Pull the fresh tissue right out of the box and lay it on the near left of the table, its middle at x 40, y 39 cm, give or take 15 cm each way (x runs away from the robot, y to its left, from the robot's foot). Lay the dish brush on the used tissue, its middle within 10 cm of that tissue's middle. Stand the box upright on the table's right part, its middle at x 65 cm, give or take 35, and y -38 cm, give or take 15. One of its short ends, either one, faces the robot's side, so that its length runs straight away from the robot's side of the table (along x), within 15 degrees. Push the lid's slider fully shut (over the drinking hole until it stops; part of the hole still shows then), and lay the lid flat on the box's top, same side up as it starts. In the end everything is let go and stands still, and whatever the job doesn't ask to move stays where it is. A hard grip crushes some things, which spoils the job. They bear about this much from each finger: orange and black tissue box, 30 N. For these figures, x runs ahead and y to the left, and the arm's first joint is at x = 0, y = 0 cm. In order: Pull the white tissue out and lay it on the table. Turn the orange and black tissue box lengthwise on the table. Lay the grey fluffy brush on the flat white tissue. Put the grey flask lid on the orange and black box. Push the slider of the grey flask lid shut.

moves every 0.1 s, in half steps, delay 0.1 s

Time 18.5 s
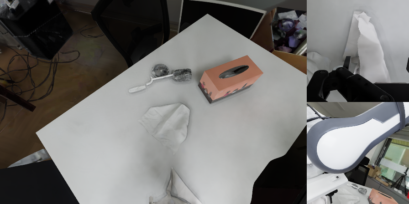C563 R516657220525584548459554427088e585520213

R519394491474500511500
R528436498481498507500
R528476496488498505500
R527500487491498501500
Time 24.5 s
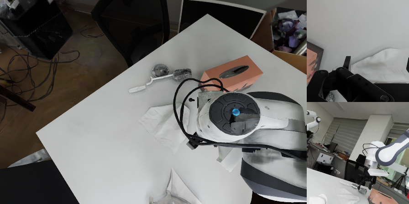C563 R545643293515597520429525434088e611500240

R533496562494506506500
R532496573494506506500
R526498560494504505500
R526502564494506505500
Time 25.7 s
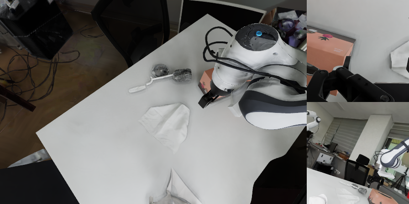C563 R559642325510599513420516442088e617504253

R525508568493506504500
R529506578493508504500
R523506561493506504500
R526506564491506503500
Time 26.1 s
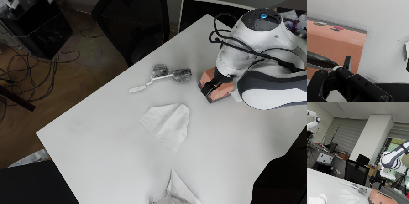C563 R563643336508599512417513445088e619507258

R526506566491506503500
R529506576489506503500
R522506559491504503500
R523506561491506503500
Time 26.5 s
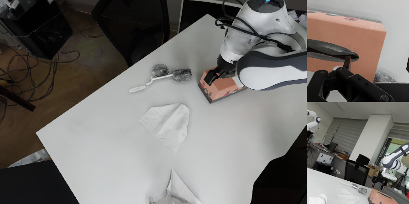C563 R568643348507599510415511449088e620510263

R522506565490506505500
R523506574488508505500
R518506558490506505500
R519508562490506505500
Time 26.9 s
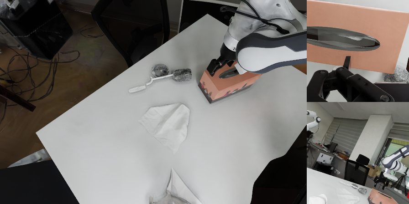C563 R572643358505600508413508452088e622515268

R519508567490506505500
R522506572488506507500
R517506562490506505500
R516506557490504505500
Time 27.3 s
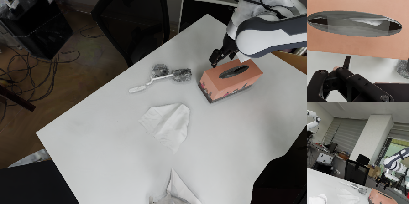C563 R576643369504600505411506456088e624521273

R511508547490504505500
R509508540492504506500
R508506536492504506500
R506506529492502506500
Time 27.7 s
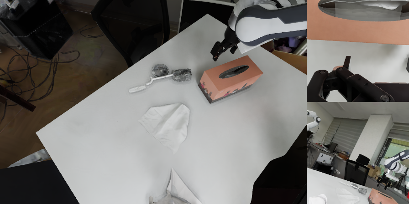C563 R579644377503600504409504458088e625526277

R506504523492502506500
R505504518493500504500
R504502514493500504500
R505502512493500504500
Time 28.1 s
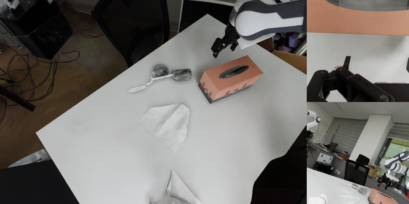C563 R580644381502600503409503459088e625530279

R505502512493502504500
R504502507493502504500
R503502503493500504500
R502504499493500504500
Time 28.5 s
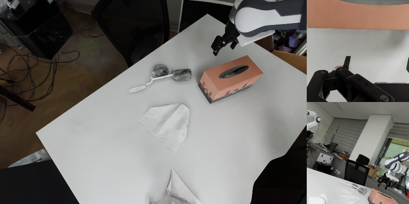C563 R581644384502600503408503460088e625533281

R502502494493500504500
R502502492493500504500
R502502492493498504500
R502500494
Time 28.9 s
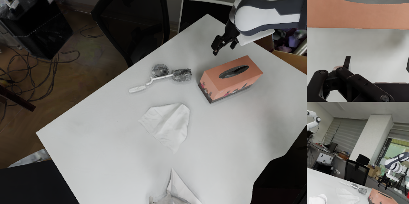C563 R581644384501600501408501460088e626534281

hold
hold
hold
hold
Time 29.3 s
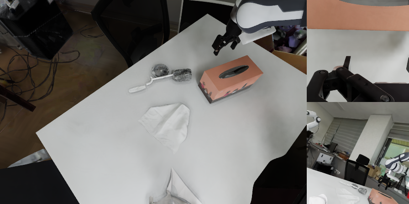C563 R581644383499600499408499460088e627534282

hold
hold
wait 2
R503530497
R504560493
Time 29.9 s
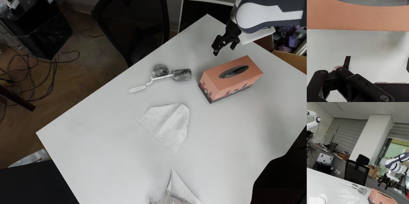C563 R581644383499600499408499460088e627535282

R506582494
R507596492
R507600492
R506576495506500500500
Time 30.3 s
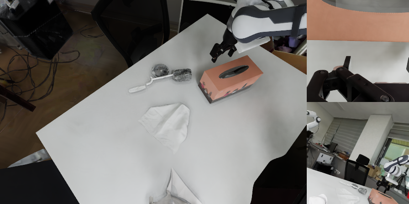C563 R582655381500600497408498460088e627539283

R511548485506500500500
R518522474507500498500
R525504460507500498500
R531494445507500498500
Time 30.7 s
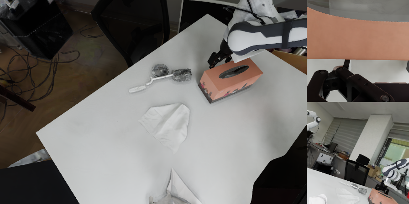C563 R582665379499600497408498460088e626542284

R541486427
R548480412
R554480399
R558480392
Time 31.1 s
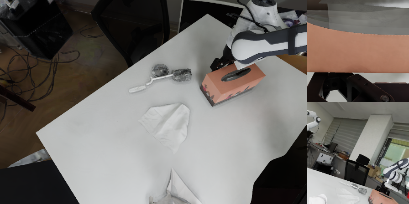C563 R585666372499600499409498459088e627535282

R560480386
R560480385
R541466427
R524454470
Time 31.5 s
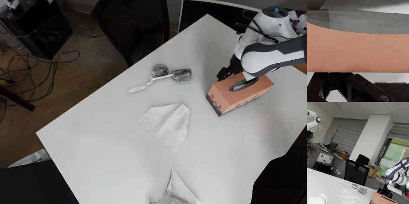C563 R590666359500600499409499459088e629526278

R510416501
R504386514
R516374482
R527370452
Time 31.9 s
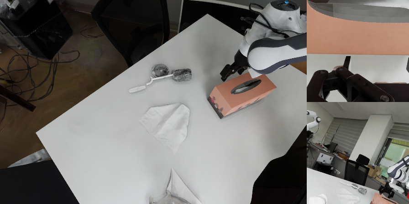C563 R590657360499600500409499459088e630519275

R540406416
R550442390
R553472380
R553486380
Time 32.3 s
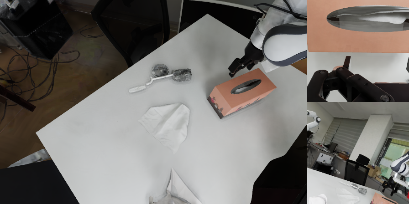C563 R593645353500600499409500459088e632509267

R552490384
R550488390
R550486392
R547484393
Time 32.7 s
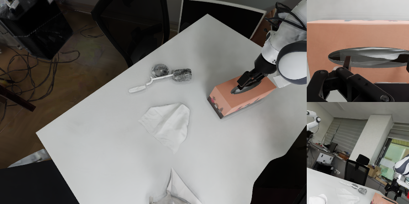C563 R599646338501600498409500459088e634502261

R545482399505502504500
R537482421505502504500
R531480432505502504500
R528482444506500502500
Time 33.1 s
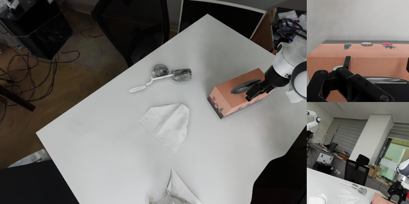C563 R604646326501600497408500460088e637497255

R524484449508500502500
R523484453508500502500
R519484458507500504500
R517484463505500504500
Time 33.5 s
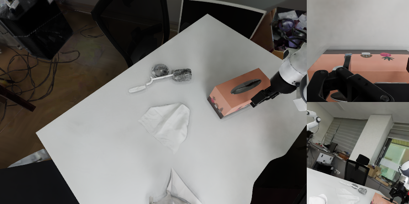C563 R606646320501600497408500460088e638494251

R516484469505500504500
R516484474506502502500
R516486474508502502500
R514486475508502502500
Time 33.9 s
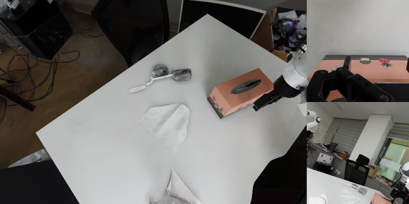C563 R608646316501600497409500460088e638493249

R513486479508502502500
R511486485508502502500
R507484490506502502500
R507486492506502502500
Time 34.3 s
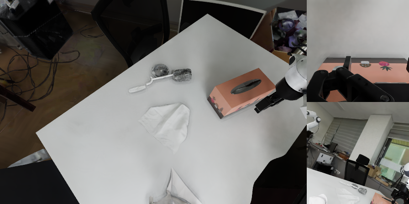C563 R609646314501600497409500460088e639492248

R507486492506502502500
R507486492506502502500
R507486492506502502500
R506490494
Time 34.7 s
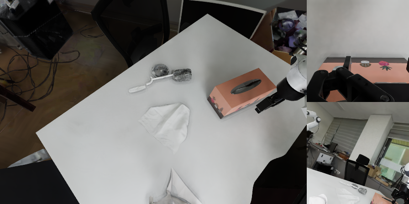C563 R609645314500600498409500460088e639492247

R503494497
hold
hold
R497504503
